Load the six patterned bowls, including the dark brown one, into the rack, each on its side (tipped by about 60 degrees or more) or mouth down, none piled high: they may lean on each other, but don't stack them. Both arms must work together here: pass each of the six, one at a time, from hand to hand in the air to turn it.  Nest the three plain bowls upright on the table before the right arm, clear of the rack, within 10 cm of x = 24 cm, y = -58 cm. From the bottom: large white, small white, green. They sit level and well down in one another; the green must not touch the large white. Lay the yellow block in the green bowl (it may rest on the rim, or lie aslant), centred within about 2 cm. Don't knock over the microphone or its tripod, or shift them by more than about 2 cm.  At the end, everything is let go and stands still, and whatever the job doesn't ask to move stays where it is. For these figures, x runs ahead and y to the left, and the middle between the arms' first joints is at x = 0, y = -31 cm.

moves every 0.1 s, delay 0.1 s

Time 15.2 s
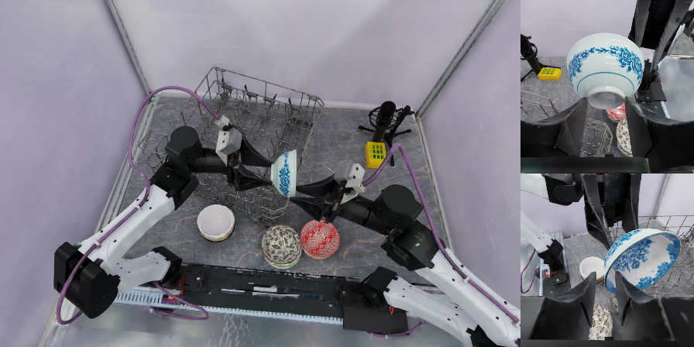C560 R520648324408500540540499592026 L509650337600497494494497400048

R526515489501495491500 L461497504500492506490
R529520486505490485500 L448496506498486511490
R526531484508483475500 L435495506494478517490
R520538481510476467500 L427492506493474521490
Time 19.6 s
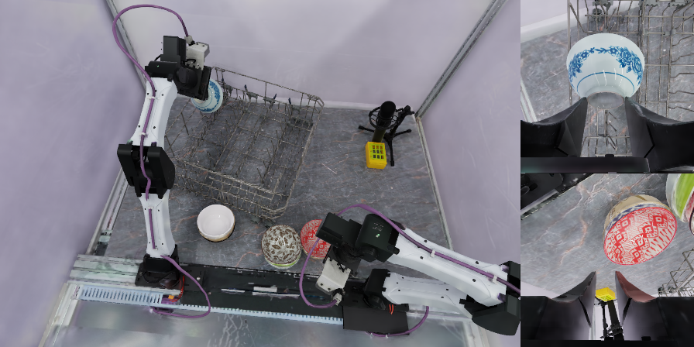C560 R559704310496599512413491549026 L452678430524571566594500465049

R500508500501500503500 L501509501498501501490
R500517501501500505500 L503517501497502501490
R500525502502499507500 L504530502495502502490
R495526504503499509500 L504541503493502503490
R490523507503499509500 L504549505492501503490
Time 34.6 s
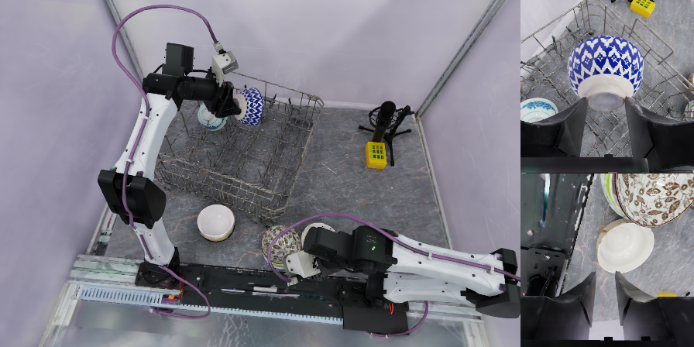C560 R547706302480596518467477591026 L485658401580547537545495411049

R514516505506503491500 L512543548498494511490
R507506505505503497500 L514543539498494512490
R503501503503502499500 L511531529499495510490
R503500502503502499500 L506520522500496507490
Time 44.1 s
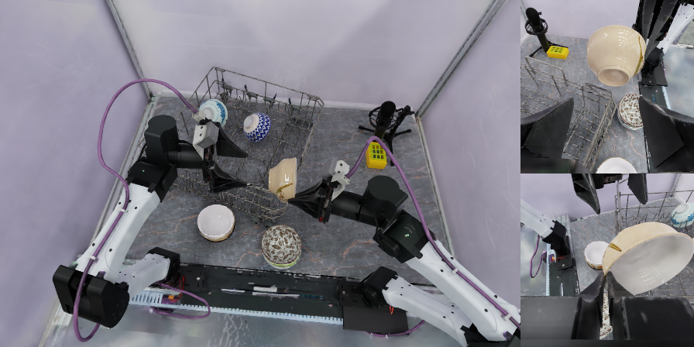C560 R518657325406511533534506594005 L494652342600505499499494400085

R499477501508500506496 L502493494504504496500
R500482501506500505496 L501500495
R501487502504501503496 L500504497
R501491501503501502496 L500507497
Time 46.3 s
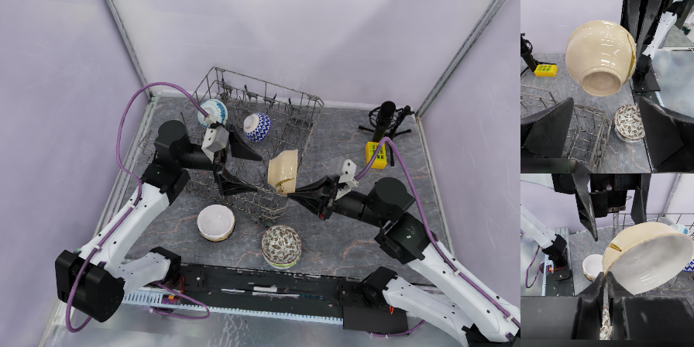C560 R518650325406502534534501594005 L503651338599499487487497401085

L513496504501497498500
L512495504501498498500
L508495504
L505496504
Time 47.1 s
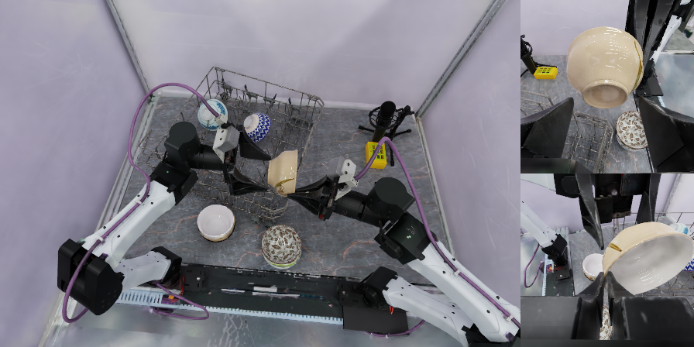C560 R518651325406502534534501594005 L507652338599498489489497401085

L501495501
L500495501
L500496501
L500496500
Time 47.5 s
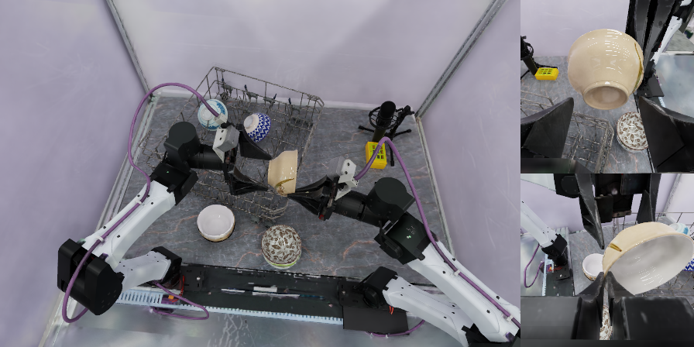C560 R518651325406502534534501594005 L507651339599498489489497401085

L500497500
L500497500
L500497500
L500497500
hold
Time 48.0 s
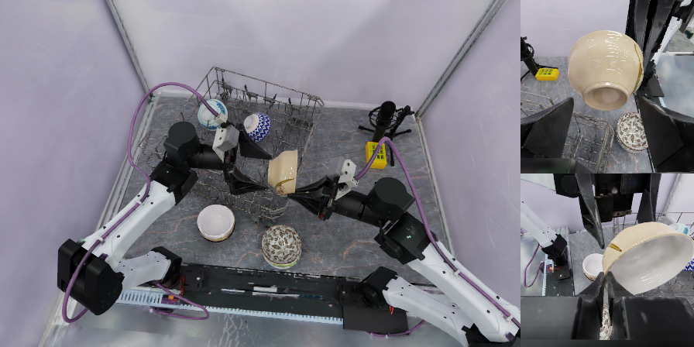C560 R518651325406502534534501594005 L507650339599497489489498401085

hold
hold
hold
L500501500500500500460
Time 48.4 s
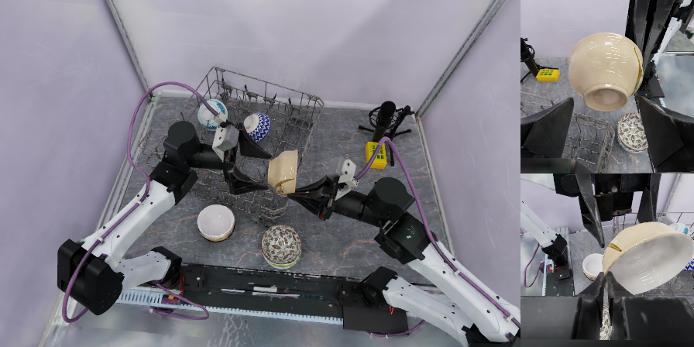C560 R518651325406502534534501594005 L507650339599497489489498401085

L501501500500500500460
L501501500500500500460
L501501500500499500460
L501501501500499500460
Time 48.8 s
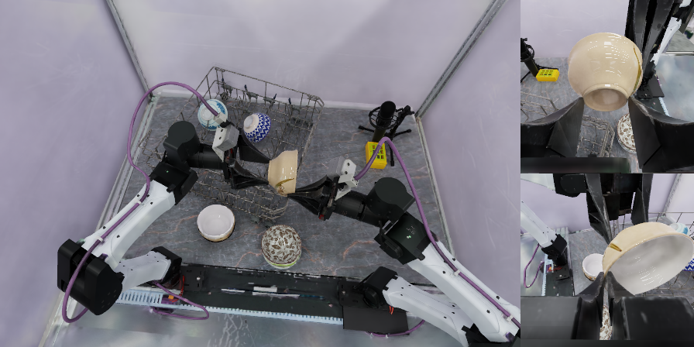C560 R518651325406502534534501594005 L507650338599497489489498401057

L501501501500499500460
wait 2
R500500500500499500522
R500500500500499500522
R500501500499500500520
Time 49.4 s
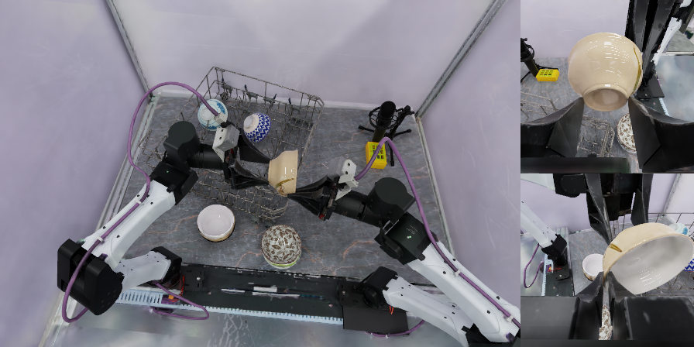C560 R518650325406501534534500594015 L508650339599497490490497401057

R500506500
R500509500497500498500 L498499499
R500509501497500497500 L498499498
R500509500497500498500 L498499498
R500509500497500498500 L498499497
R500507499498500498500 L499499497
R510508496497500497500 L488499499501500501490
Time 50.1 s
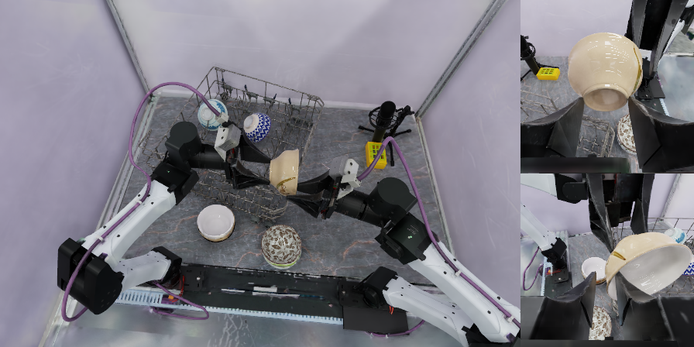C560 R518649325406500534534499594026 L508651339600498491491496400057

R519508492498500497500 L477498499501499502490
R521515485499498488500 L467493496500491511490
R518522480501497480500 L464488490499484519490
R506537476501495467500 L465484490498477528490
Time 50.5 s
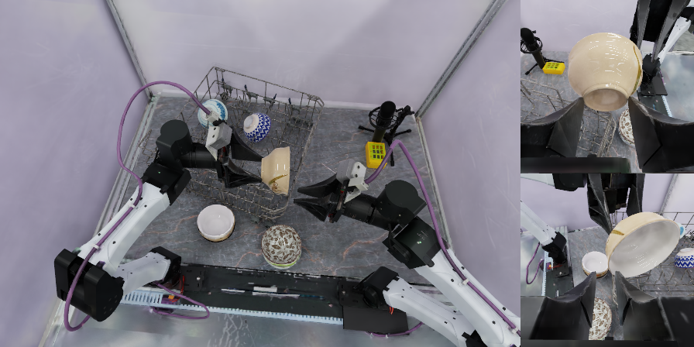C560 R524650322406505534534497594026 L501648340600504499499496400057

R499548476502495458500 L463487496497471534490
R497559477502497451500 L470507527492470535490
R501566483504500447500 L478525553489472534490
R507565487506503445500 L489538577489478527490
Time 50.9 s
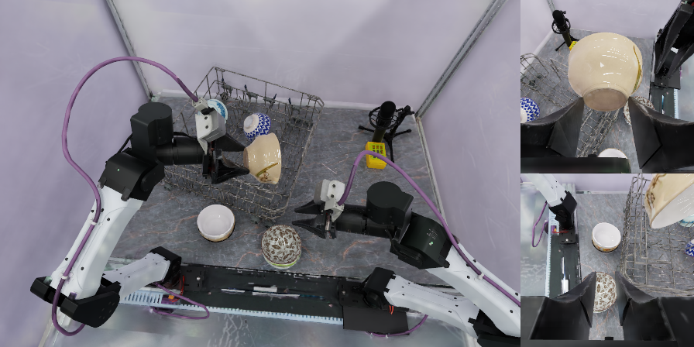C560 R520658311409534524520487597026 L494637340595522521521502402057

R511560489509503446500 L497542589490483521490
R513554489510503447500 L501536586494488515490
R515550489511502449500 L504522578500492510490
R515547489511502450500 L510522566503494509490
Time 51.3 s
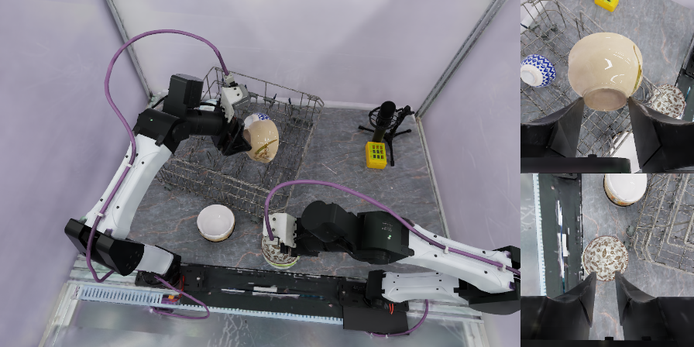C560 R517677304438575522504476597026 L494653367581549531539493408057

R515542488510501451500 L514533560502494511490
R514542488510502455500 L515543551500494512490
R515544489509502458500 L516545547500494513490
R517537493508502470500 L515532536502496510490
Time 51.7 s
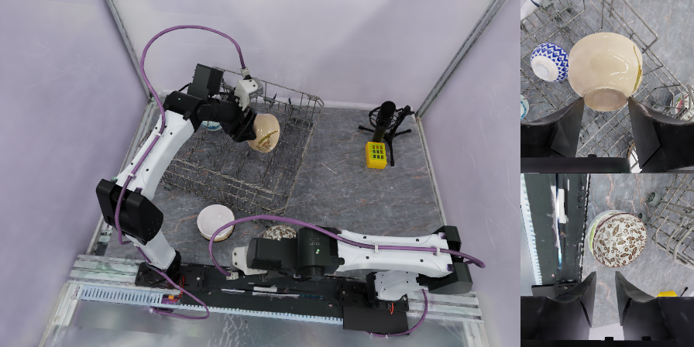C560 R516694297483595526484471594026 L497672386570563533547493412057

R516527499506503481500 L512517529504497507490
R513512503505503491500 L508499520507498502490
R512504504505503495500 L506487514508499499490
R510503504505502496500 L506483509507500498490
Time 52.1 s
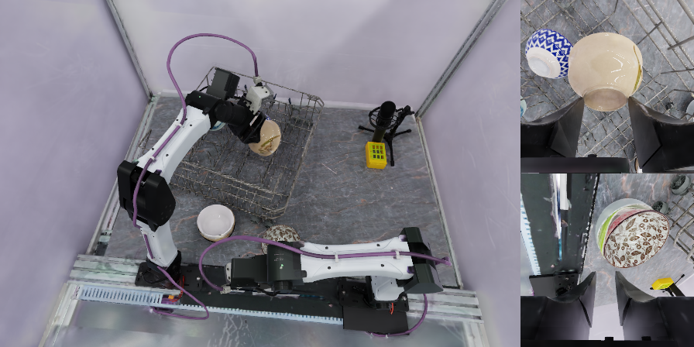C560 R517701296495596528481472594026 L498680391564570533551495414057

R510502504504502496500 L506484506506501498490
R510503503504502496500 L506484505505501498490
R509502503504501496500 L507484504505502497490
R508502502503501496500 L506486504505502497490
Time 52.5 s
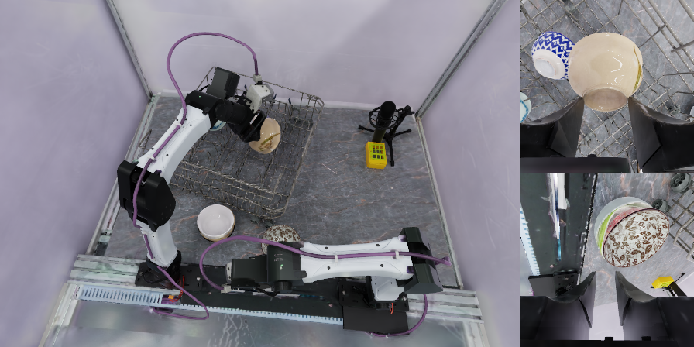C560 R518701296496596529482470594026 L498679392563569536551497414057

R506500502502501497500 L504492502503501498490
R505501502 L502497500
R503501501 L502498499
L501498499
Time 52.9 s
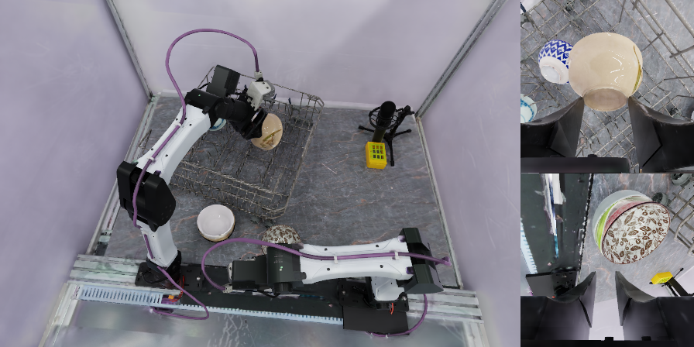C560 R520701297499595532482469593026 L499676393565567537551499414057

L501498499
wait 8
R497511501501499500500 L503508499499501502490
R494521503 L506517500498502503490
R493529505502499500500 L507530501497502505490
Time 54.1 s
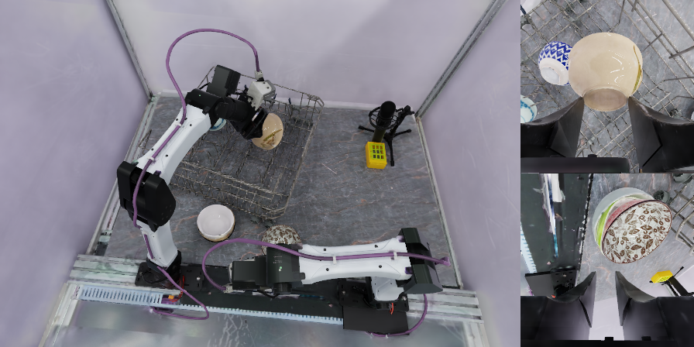C560 R520702297500595532481469593026 L500676393565566537550499414057

R491531508 L506544503495501507490
R490527510502499503500 L504558506493499510490
R489523511502499504500 L501569507492498512490
R490515510501499504500 L499567506492497512490
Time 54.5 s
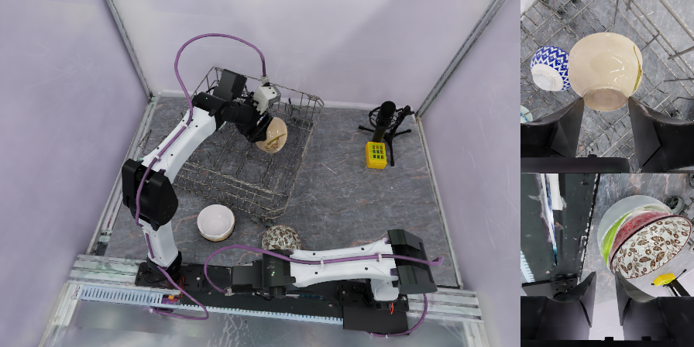C560 R521711297503595532480469593026 L504682393565568534547499412057

R491508509501499504500 L497561506494497511490
R493503506501499503500 L496550506496497509490
R494501505501499503500 L496545506497497508490
R496501505 L494537504497497507490
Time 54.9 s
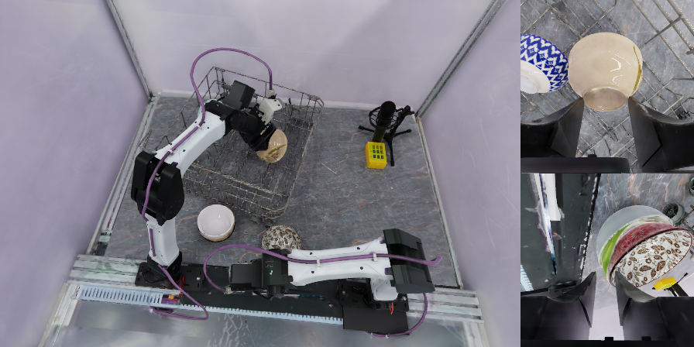C560 R519714298501595533481468593026 L505694393561573531547498412057

R497500505 L493531503497497507490
R498500504 L493526502497497506490
R498499503 L493524501497498506490
R499499502 L493524500496498506490
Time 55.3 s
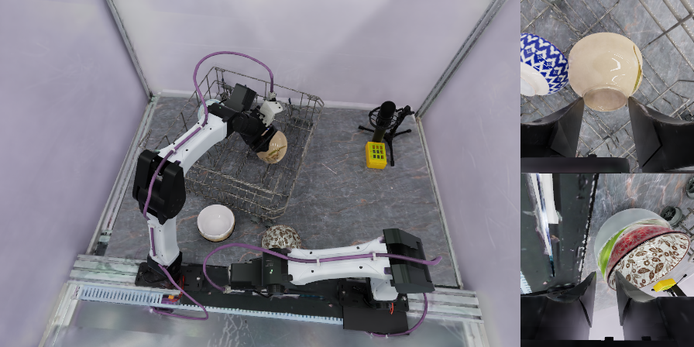C560 R518715299500594533481468593026 L505696394560573532548499412057

L492525499496498506490
L492523499496498506490
L493517498497498505490
L496507500499499503490
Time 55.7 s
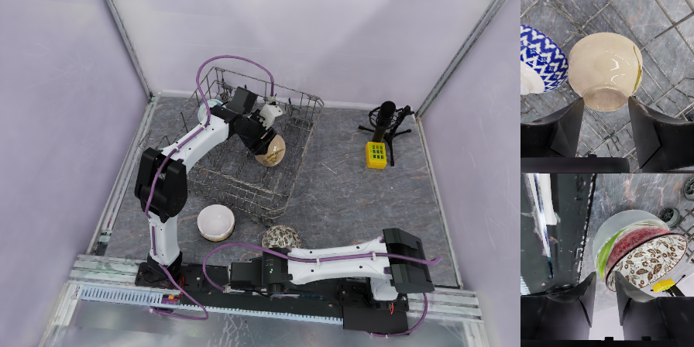C560 R518715300499594533481467592026 L504703394556577530549499413057

L498500499
L499498498
L500498498
L500498498
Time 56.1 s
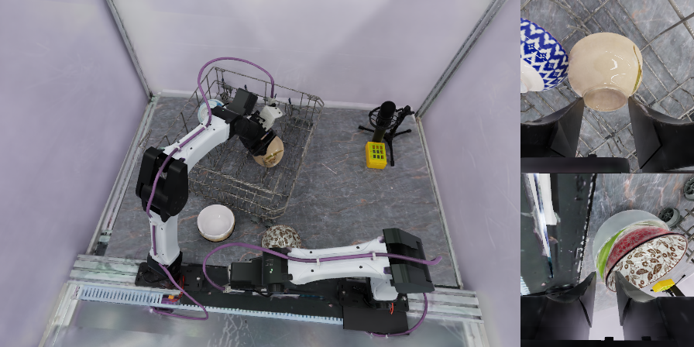C560 R518715300499594533481467592026 L503703395555577531549500413057

L500498498
L500498499
L501497499
L501497500
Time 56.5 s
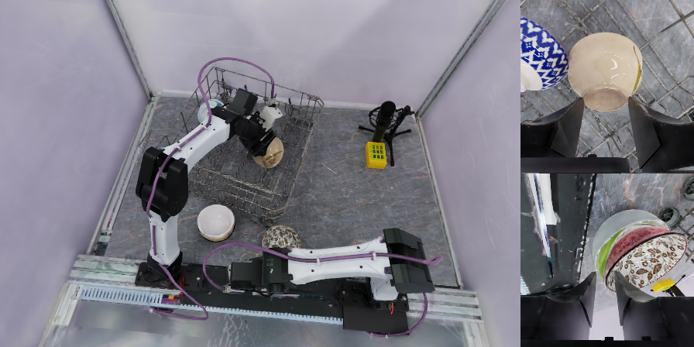C560 R518715300499594533481467592026 L503703394555578530549499413057

L501497500
L501497500
L501497501
R500500499500500499474 L501497501500500499514
R500500499500500499474 L501497501500500499514
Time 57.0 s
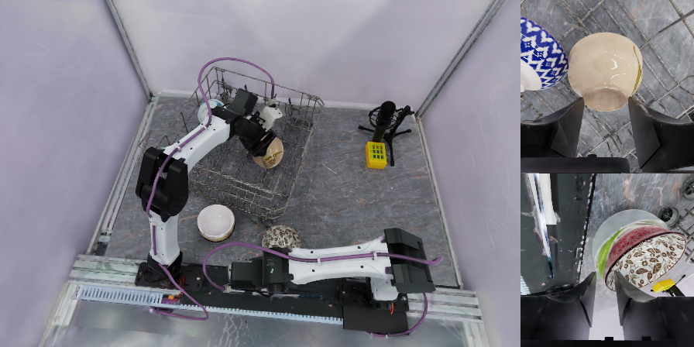C560 R518714300499594533481467592021 L503703394555578530549499413057

R500500499500500499484 L501497501500500499513
L501497501
L500497500
hold
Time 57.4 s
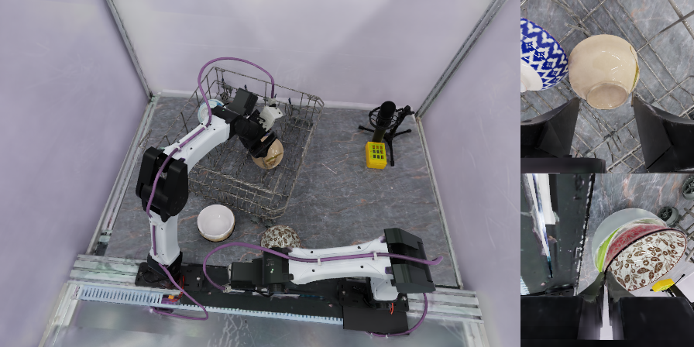C560 R518714300499594534481467592004 L503703394555578530549499413070

hold
hold
hold
R499490499 L498490498
R498479499499500501497 L496480497
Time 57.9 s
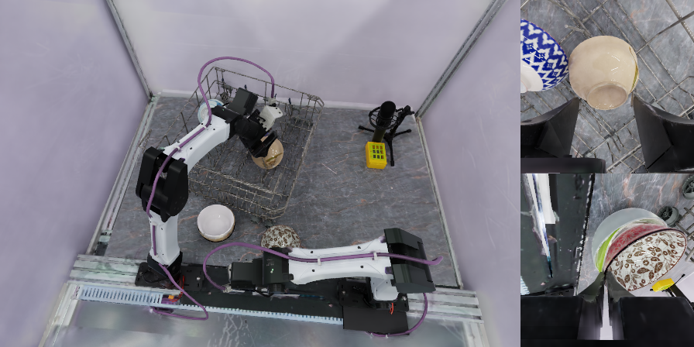C560 R518714300499594534481467592004 L504703394555578530549499413070

R498462499498500503497 L493467495
R500450500498500504497 L490460492
R503440497498501510497 L486457485500501498500
R507433495498502516497 L483456481501502496500
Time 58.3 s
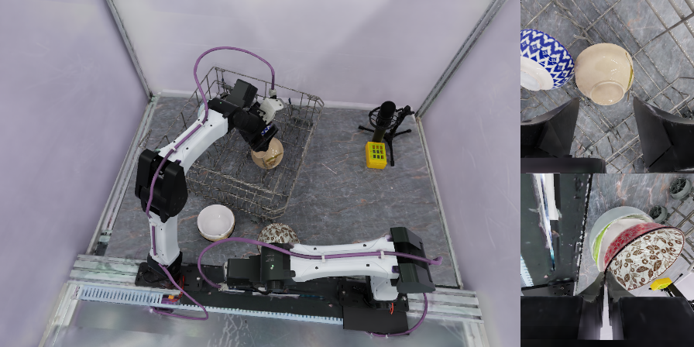C560 R516705299496595532482468593004 L504693394557576532549500413070

R511431490498503527497 L479452471503504489500
R511432485498505536497 L479445465506506483500
R508437485498507543497 L480444455508507480500
R503443485498507546497 L483446450509509478500
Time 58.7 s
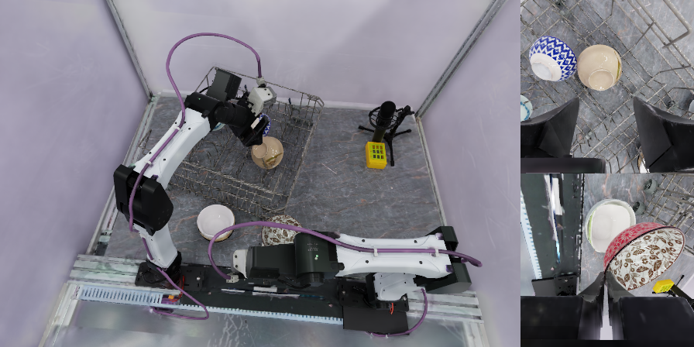C560 R519685297474592530492467594004 L498674386566566535547500412070

R495450497497508547497 L489457444507510481500
R488452508498509549497 L491467439504510483500
R483452524498510551497 L492482434501509488500
R481449535498510554497 L492491429498507492500
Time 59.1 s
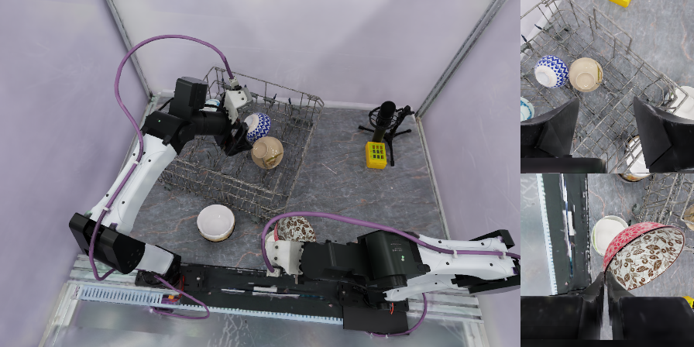C560 R524672294441576529509471595004 L493656368581547535538503408070

R479447549498509556497 L493496427496508492500
R476444555500505558497 L495499425495510491500
R473443554503501556497 L503506442493518485500
R472439550507497554497 L509509461493525479500
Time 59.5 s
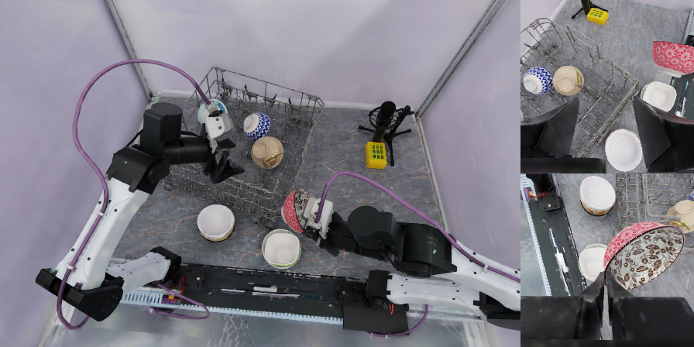C560 R527667311422548541539487591004 L489648344589534530530507405070

R471438534510492547497 L517511487493529476500
R474438522512490541497 L520510505495529475500
R478442507513490531497 L519503508497525478500
R482448499513490524497 L515499506500521481500
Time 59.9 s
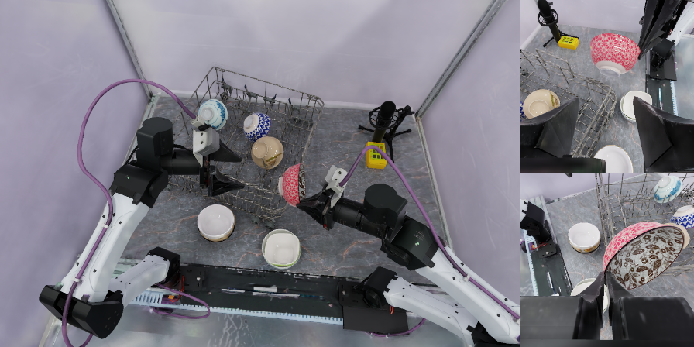C560 R524662325414523545547502588004 L492650338599514508508499400070

R487456497512492518497 L509496503501514488500
R491464498510495514497 L504498502501508493500
R493469500509497512497 L501501503499504497500
R494472501509497511497 L501509506495501500500
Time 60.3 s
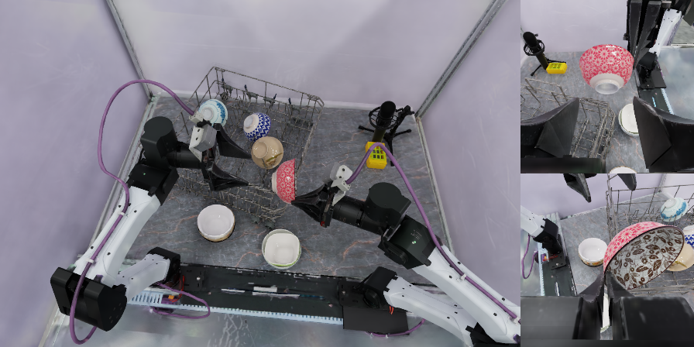C560 R520658324410514541542504591004 L496646338600500492492505400070

R494473501509498510497 L501514508493499501500
R496475501508498509497 L501516509491498502500
R497477502508500508497 L500516509492498502500
R498481502507500507497 L500511507494498502500
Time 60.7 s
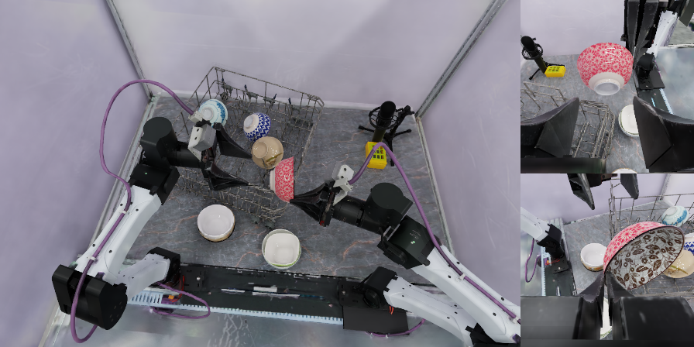C560 R519655324408509539540503592004 L496648338600500491491502400070

R499485502505500505497 L500505504497499501500
R500490501503501503497 L500502501
R501494501
R501496500
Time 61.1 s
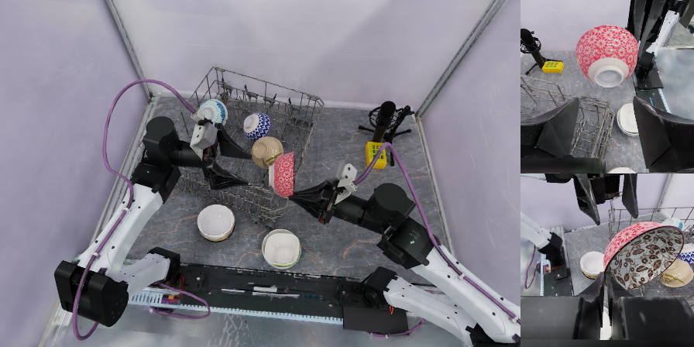C560 R519651324408503539539501592004 L496649339600500491491499400070

R501498500
hold
hold
hold
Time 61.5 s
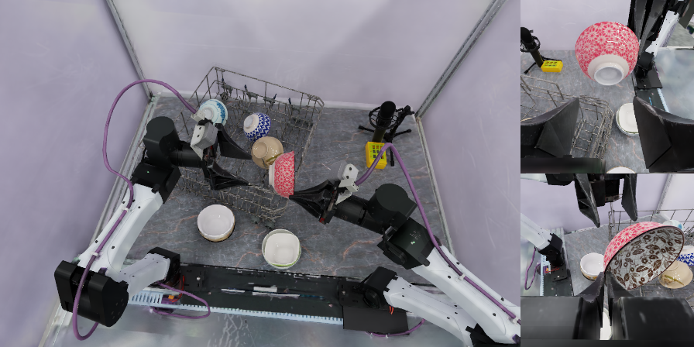C560 R519651324408502539539500592004 L496650339600501491491498400070

hold
hold
hold
hold
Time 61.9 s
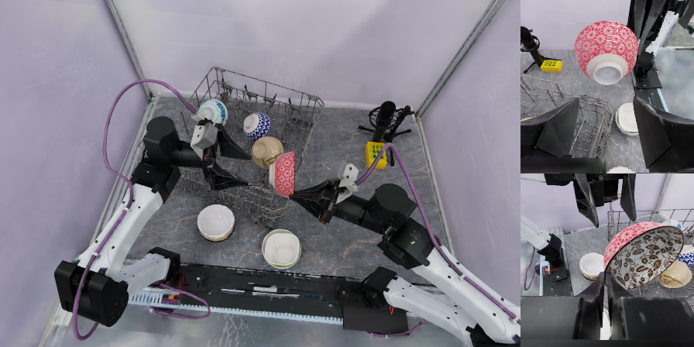C560 R519651324408502540540500592004 L496650339600501491491497400070

hold
hold
hold
L509501499501499499500
L518502498501499497500
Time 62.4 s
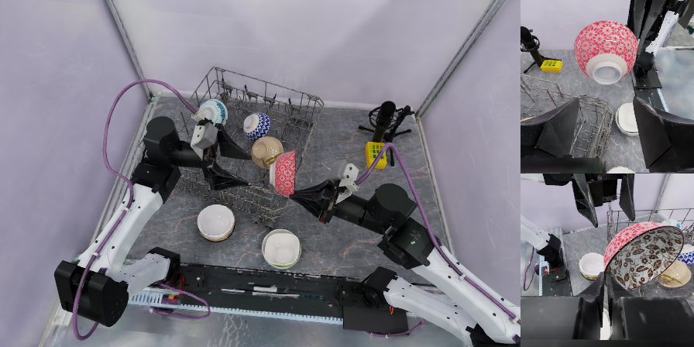C560 R519651324408503540540501592004 L496650339600501492492497400070

L527503496501499496500
L531501496501498495500
L526496500502497496500
L520494503502496497500
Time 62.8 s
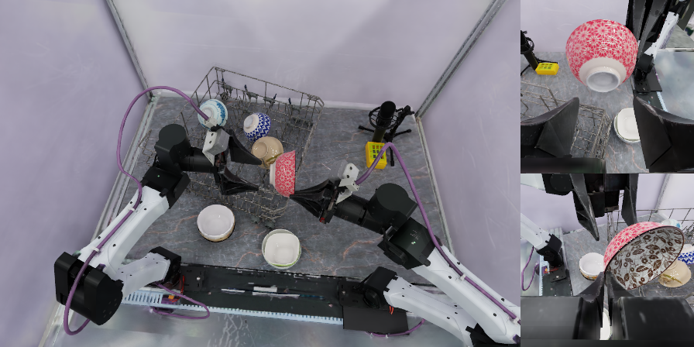C560 R519651324408503540540501592004 L504653337600499490490497401070

L515494505501496497500
L514493504501497498500
L510492502502499498500
L507492501
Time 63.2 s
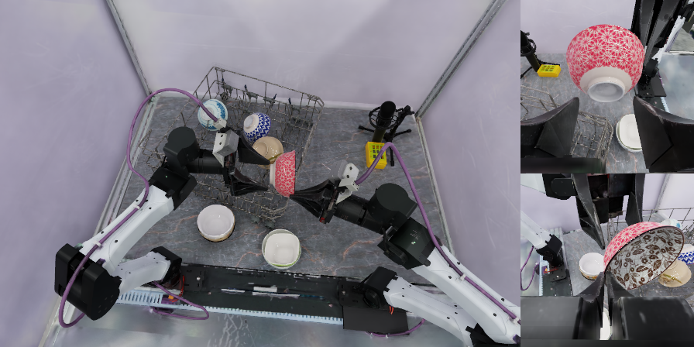C560 R519651324408503540540501592004 L508654338600499493493496400070

L503490501503499498500
L503489500503500497500
L503489499503500497500
L502489499503500498500
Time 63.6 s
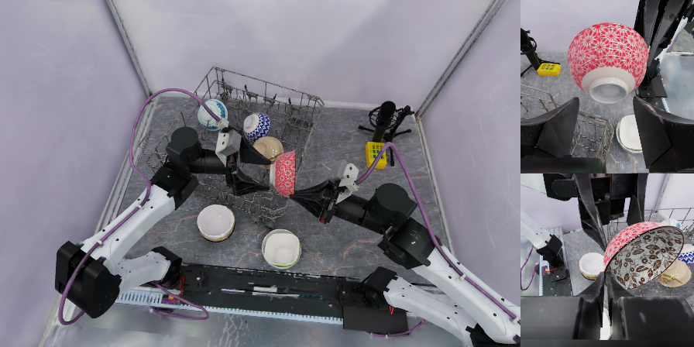C560 R519651324408503540540501592004 L508653338600498494494496400070

L502490499502500498500
L501492499
L501493500
L500494500
